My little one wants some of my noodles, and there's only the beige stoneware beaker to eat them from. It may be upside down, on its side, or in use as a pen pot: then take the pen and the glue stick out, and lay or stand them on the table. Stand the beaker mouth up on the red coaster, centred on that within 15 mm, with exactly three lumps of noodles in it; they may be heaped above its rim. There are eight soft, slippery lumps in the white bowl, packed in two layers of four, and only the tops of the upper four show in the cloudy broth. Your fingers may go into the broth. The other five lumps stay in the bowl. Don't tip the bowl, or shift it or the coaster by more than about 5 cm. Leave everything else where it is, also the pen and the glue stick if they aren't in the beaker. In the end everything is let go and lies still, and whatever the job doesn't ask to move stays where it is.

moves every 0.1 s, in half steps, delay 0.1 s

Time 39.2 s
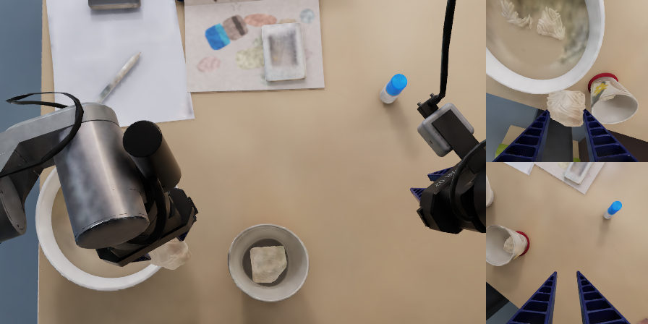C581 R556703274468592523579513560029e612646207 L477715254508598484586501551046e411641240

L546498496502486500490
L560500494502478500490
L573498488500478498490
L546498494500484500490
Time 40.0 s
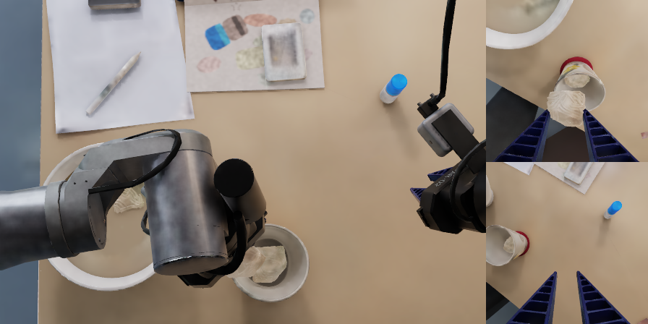C581 R556703274468592523579513560029e612646207 L501716251512599488568501573046e427645245

L530524496500490500490
L526550500500488500490
L529560492498488500490
L516538496500492500490
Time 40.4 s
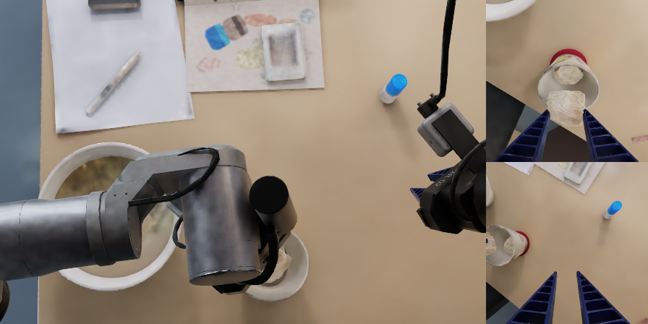C581 R556703274468592523579513560029e612646207 L509723250513598489562501579046e433650244

L506532497
L500536500
L498536498
L500528500
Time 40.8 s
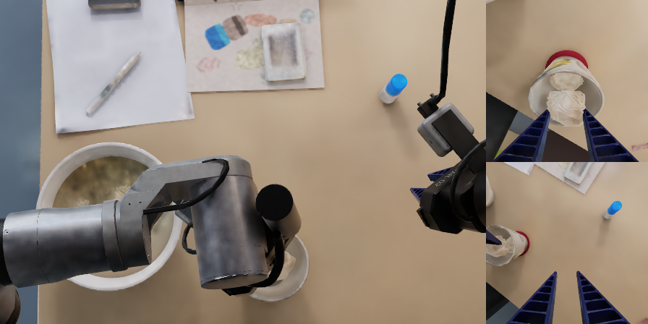C581 R556703274468592523579513560029e612646207 L510730250514598489560500580046e435654242

L500522500
L500518498
L500514500
L500512500
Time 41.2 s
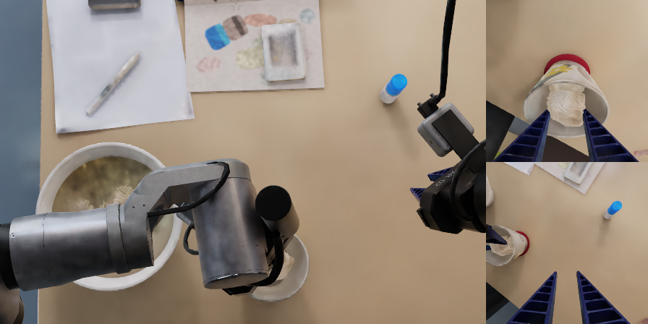C581 R556703274468592523579513560029e612646207 L510734250514599489560500580046e435655242

L498512500
L500512500
L500510500
L500508500
